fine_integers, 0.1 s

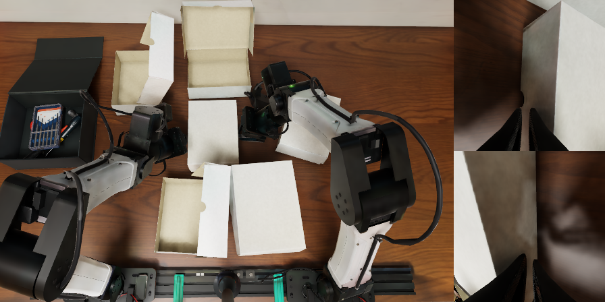R 373 -47 40, -3 52 -85, 2 -85 -53, 4. L 355 107 39, 49 -43 -76, 6 -85 52, 5. Camera 66 13 790, 33 -3 -94, 1 -100 3
37282,-4747,4004,-25886,-340,369,398,35527,10680,3926,25355,2590,6458,515

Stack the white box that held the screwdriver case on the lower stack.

37235,-4622,7186,-25847,-391,371,328,35670,10448,7230,25234,2508,6566,432
